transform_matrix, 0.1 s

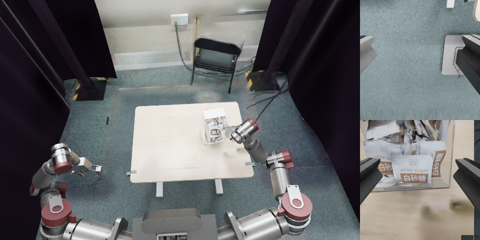R 543 -282 256, 58 -2 -81, 10 -99 9, 72. L 318 466 219, 1 -2 -100, 2 -100 2, 82. Camera -84 -30 1398, 53 0 -85, -4 -100 -2
right matrix: 0.807 0.098 0.582 0.543 0.132 -0.991 -0.017 -0.282 0.575 0.091 -0.813 0.256; gripper: 0.072
left matrix: 1.000 0.016 0.014 0.318 0.016 -1.000 -0.018 0.466 0.013 0.019 -1.000 0.219; gripper: 0.082

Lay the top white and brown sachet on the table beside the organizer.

right matrix: 0.804 0.096 0.587 0.544 0.135 -0.991 -0.023 -0.282 0.579 0.098 -0.810 0.249
left matrix: 1.000 0.016 0.012 0.318 0.017 -1.000 -0.018 0.466 0.012 0.019 -1.000 0.219
